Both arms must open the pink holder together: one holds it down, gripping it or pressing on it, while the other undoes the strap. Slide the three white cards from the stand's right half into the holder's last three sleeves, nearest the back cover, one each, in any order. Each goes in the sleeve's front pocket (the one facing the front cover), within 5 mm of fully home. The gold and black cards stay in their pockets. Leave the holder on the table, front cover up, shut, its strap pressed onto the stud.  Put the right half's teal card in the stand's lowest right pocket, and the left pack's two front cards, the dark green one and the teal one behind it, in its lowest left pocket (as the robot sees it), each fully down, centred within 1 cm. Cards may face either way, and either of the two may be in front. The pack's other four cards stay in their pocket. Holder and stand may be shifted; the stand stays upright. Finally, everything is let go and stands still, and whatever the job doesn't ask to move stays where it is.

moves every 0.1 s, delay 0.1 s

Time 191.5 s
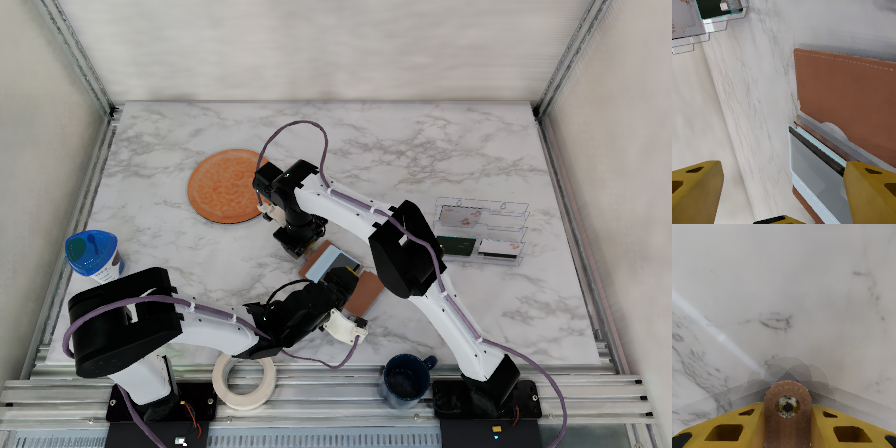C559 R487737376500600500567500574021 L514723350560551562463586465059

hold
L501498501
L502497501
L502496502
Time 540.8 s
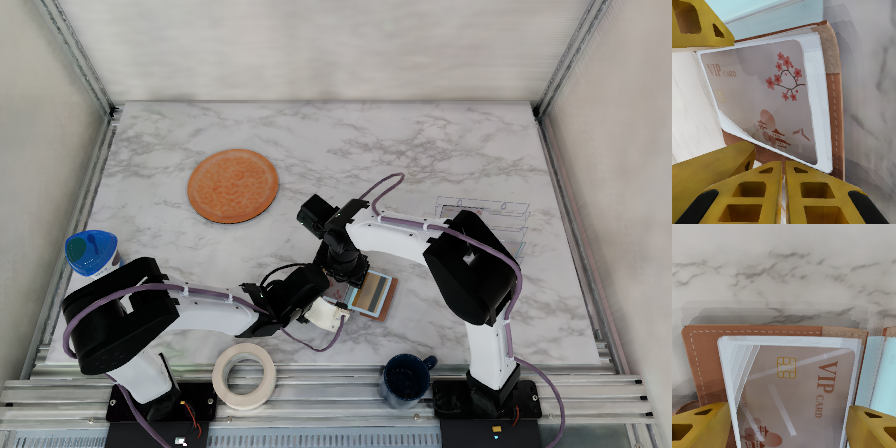C559 R506736360494600507593508463056 L498735357535573558455568441000

R501498499500500511500 L499516493496502503500
R501498499500500511500 L499516493495502504500
R501498500500501511500 L499516493495502504500
R501498500500501511500 L499516493496502503500
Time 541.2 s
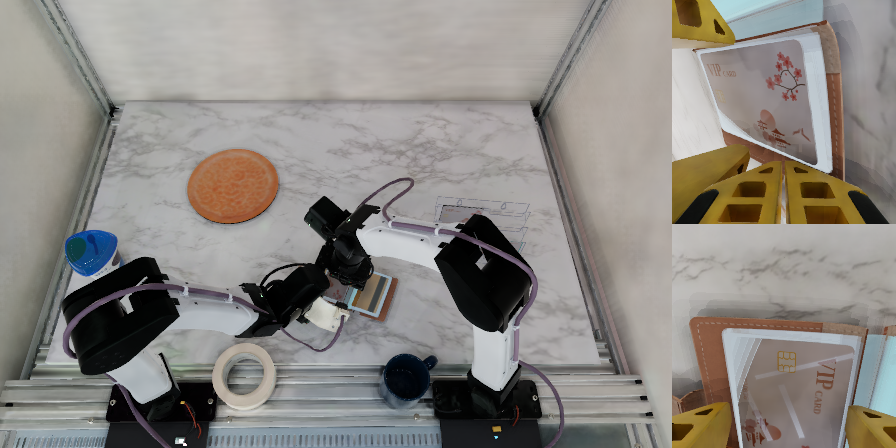C559 R506736360486599510592516465056 L498735357535573558455568441000

R502498500500501511500 L499516493496502503500
R501498500500500511500 L499516493495502504500
R501498500500500511500 L499516493495502504500
R501499500500500509500 L499516493496502503500
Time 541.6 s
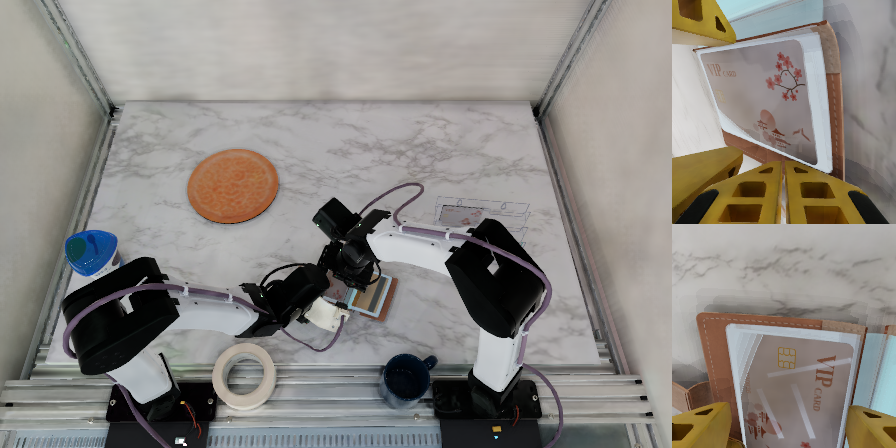C559 R506735360479597512590524465056 L498735357535573558455568441000

R501499501499500507500 L499516493496502503500
R501500501498500505500 L499516493495502504500
R502500500498500504500 L499516493496502503500
R503500500498500504500 L499516493496502503500
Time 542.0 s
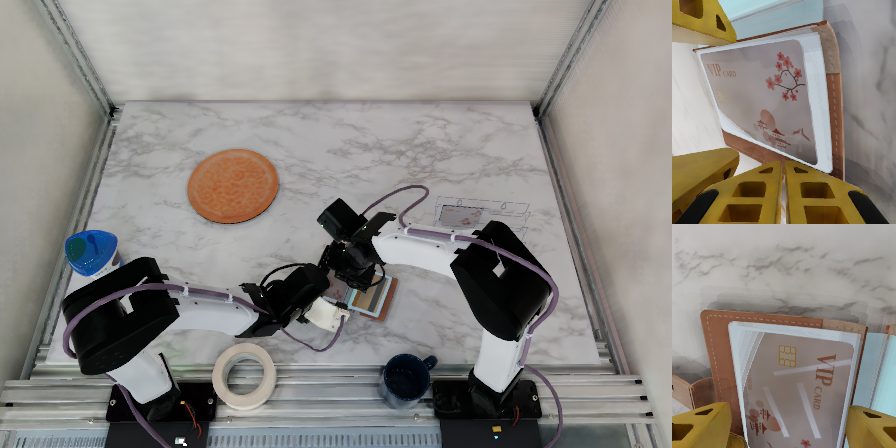C559 R506735360476596513590527465056 L498735357535573558455568441000

R503501500498500503500 L499516493495502504500
R503501500498500503500 L499516493496502503500
R503500500498501503500 L499516493496502503500
R502501500497501500500 L499516493495502504500
R502502500495501496500 L499516493496502503500
R500503501495501493500 L499516493495502503500
R500504502494501490500 L499516493495502504500
R500504502495501489505 L499516493496502504500
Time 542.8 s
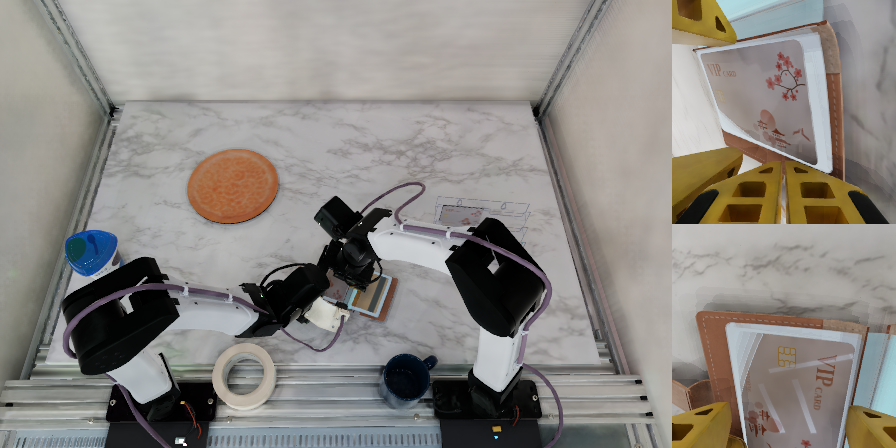C559 R506735360480597509591522465056 L498735357535573558455568441000

R500504502495501489505 L499516493496502503500
R500504502496501489505 L499516493495502503500
R500504502496502488500 L499516493495502503500
R501503502497501491500 L499516493496502504500
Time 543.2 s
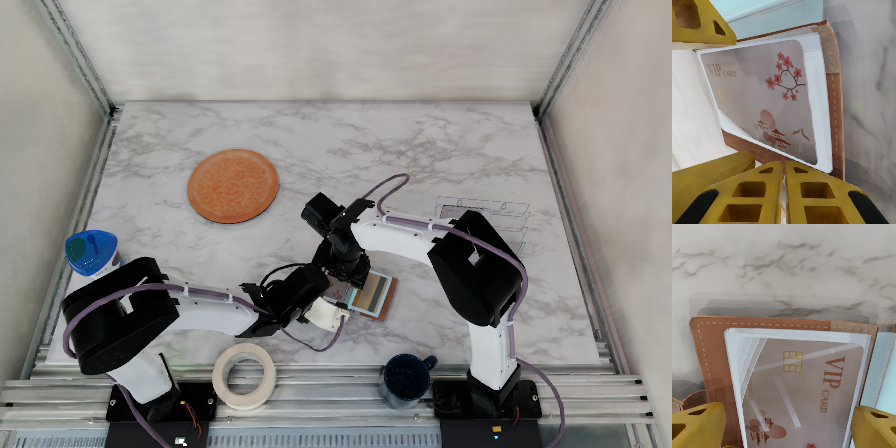C559 R506736360490599504592510463062 L498735357535573558455568441000

R501502501499500494500 L499516493496502504500
R501502501 L499516493496502503500
L499516493496502503500
L499516493496502504500
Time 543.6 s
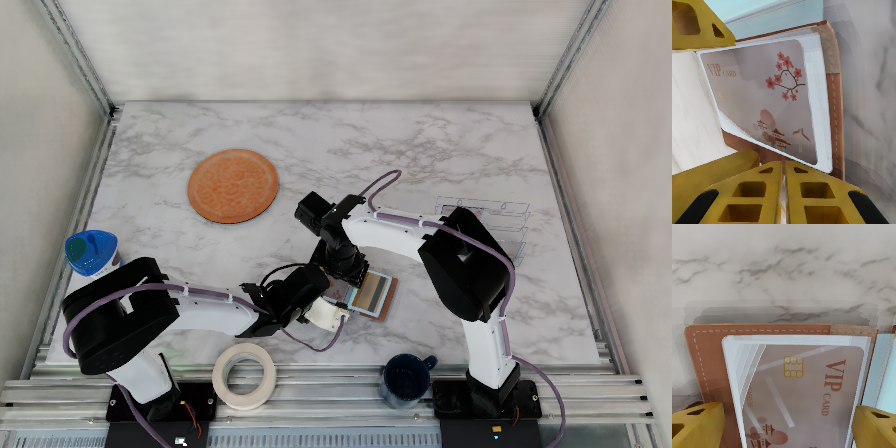C559 R506737360495600502592505462063 L498735357535573558456568441000

L499516493496502504500
L499516493496502503500
L499516493496502503500
L499516493495502504500
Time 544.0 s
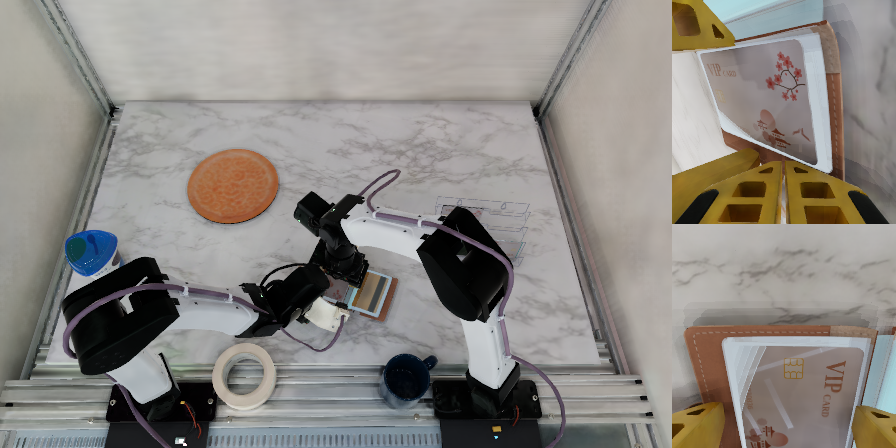C559 R506737361496600502593504462063 L498735357535573558456568441000

L499516493496502504500
L499516493496502503500
R500501500500500500495 L499516493496502503500
R500501500500500500495 L499516493496502504500
R500501500500499500495 L499516493496502504500
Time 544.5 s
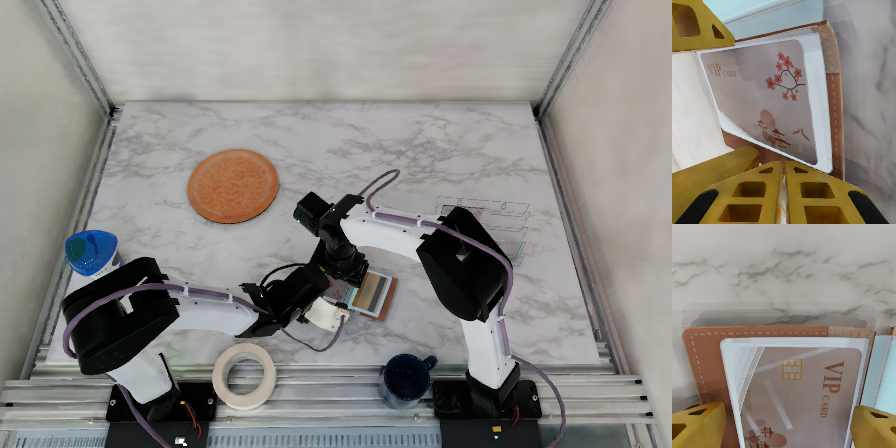C559 R506737361497600502592503462060 L498735357535573558456568441000

R499500500500499501495 L499516493496502503500
R498500501500499501495 L499516493496502503500
R498500501500499501495 L499516493496502504500
R498500501500499501508 L499516493496502504500
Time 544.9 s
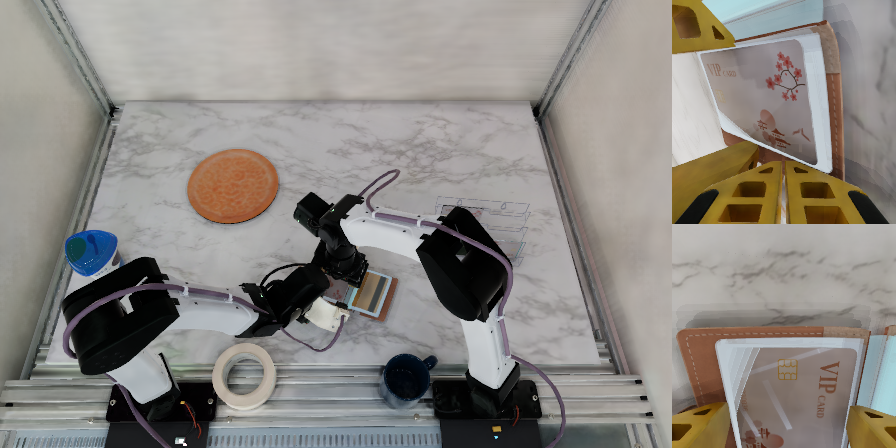C559 R506737360498600502592503462057 L498735357535573558456568441000

L499516493496502503500
L499516493496502503500
L499516493496502503500
L499516493496502503500
L499516493496502503500
L499516493496502503500
L499516493496502503500
R498500500501499504500 L499516493495502504500
R499499500502499507500 L499516493496502504500
R499498500503499509500 L499516493496502503500
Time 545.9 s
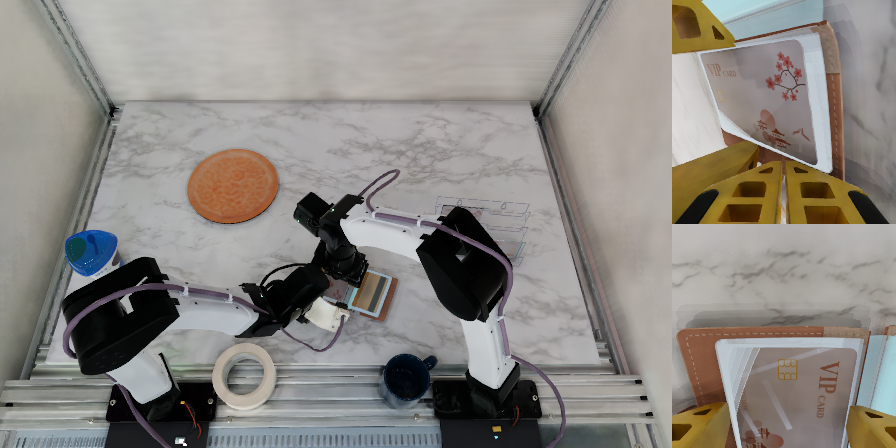C559 R506737360498600502592503462057 L498735357535573558456568441000

R500498500503499511500 L499516493496502503500
R500497500503499513500 L499516493495502504500
R499497500503499514500 L499516493496502504500
R499497500502500514500 L499516493496502504500
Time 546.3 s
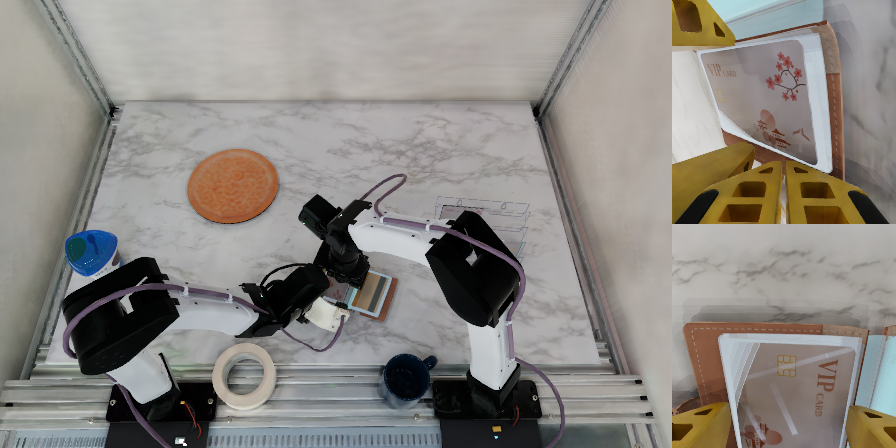C559 R506736360492599507593511464056 L498735357535573558456568441000

R499497500502501514500 L499516493496502504500
R500497501501501515500 L499516493496502503500
R500497501501502515500 L499516493495502503500
R500497501501502515500 L499516493495502504500
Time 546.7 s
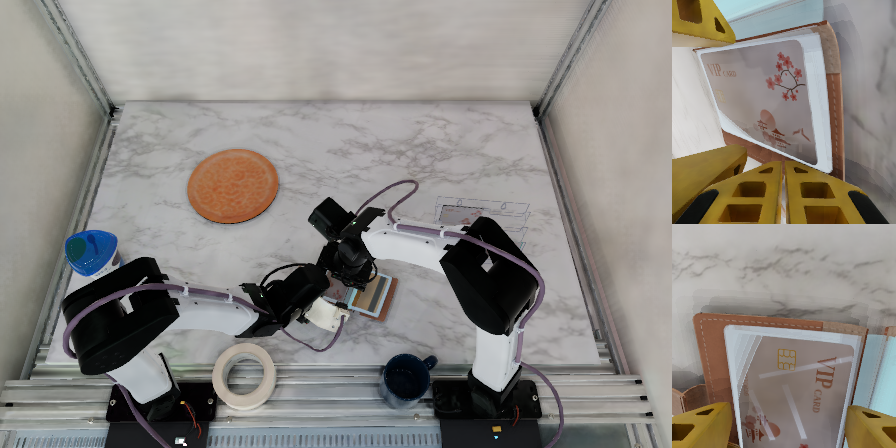C559 R506735360482598511592520466055 L498735357535573558456568441000

R500497501501502514500 L499516493496502504500
R501498500500502512500 L499516493496502504500
R501498500499502509500 L499516493496502503500
R501499500498502507500 L499516493496502503500
